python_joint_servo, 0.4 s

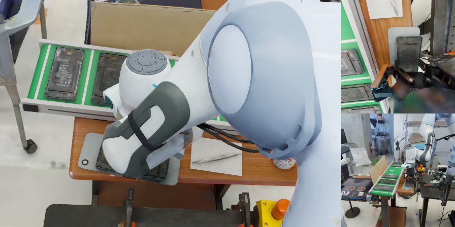R joints -5 26 15 -140 -26 162 -44, 449 110 19, -3 -2 -100, -97 23 2, 75. Camera 1 200 893, 54 -18 -82, -9 -98 15
arm.servo_j([-0.087, 0.462, 0.256, -2.440, -0.445, 2.836, -0.775])
arm.gripper.move(0.075)

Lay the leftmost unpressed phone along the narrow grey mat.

arm.servo_j([-0.076, 0.500, 0.245, -2.406, -0.454, 2.868, -0.770])
arm.gripper.move(0.062)
